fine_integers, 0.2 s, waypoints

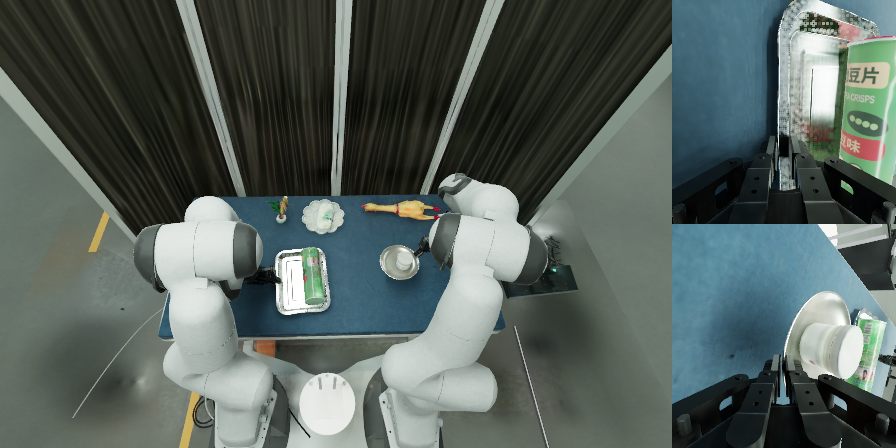R 457 -310 106, -29 62 -73, -30 66 68, 5. L 372 204 28, 8 -61 -79, 11 -78 62, 11. Camera -167 -4 1185, 57 -1 -82, 2 -100 2
45697,-31015,10578,5968,-27151,-10702,465,37178,20413,2806,24707,1727,572,1131

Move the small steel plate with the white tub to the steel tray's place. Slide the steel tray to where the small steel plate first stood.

45743,-31838,12210,5887,-26998,-10808,22,37936,16269,2679,24715,1735,582,0
